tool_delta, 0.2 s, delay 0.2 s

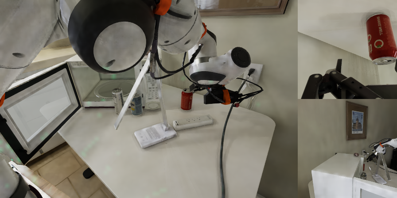R 253 371 699, -4 70 71, -100 0 -6, 88. Camera 519, -3 50 87, 100 5 0

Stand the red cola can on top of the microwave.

R490554573497489497501
